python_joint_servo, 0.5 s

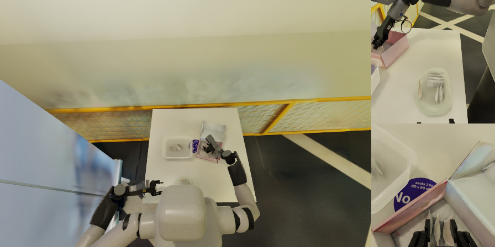R joints 3 30 -9 -107 6 53 34, 475 -170 73, 57 41 -71, 59 -80 1, 31. L joints 70 57 -36 -132 -26 -1 -57, 182 158 144, 12 -82 -56, -99 -15 0, 45. Camera 39 -3 1227, 49 -1 -87, -5 -100 -1
right.servo_j([0.054, 0.517, -0.149, -1.862, 0.096, 0.922, 0.600])
right.gripper.move(0.031)
left.servo_j([1.223, 0.992, -0.621, -2.304, -0.462, -0.023, -1.003])
left.gripper.move(0.045)

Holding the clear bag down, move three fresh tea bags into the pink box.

right.servo_j([0.074, 0.532, -0.129, -1.920, 0.113, 1.004, 0.624])
right.gripper.move(0.032)
